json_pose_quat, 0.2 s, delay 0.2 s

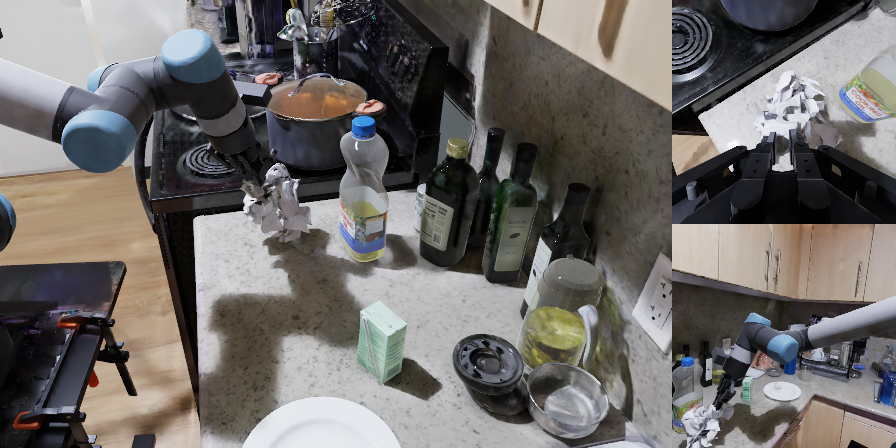R 506 184 181, 21 35 -91, 89 -45 3, 13. Camera 578 -691 719, 7 80 -60, 100 -9 0
{"arm": {"position": [0.506, 0.184, 0.181], "rotation": [0.097, -0.832, -0.514, -0.185], "gripper": 0.013}}

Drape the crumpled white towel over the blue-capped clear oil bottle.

{"arm": {"position": [0.508, 0.164, 0.169], "rotation": [0.162, -0.825, -0.448, -0.304], "gripper": 0.000}}
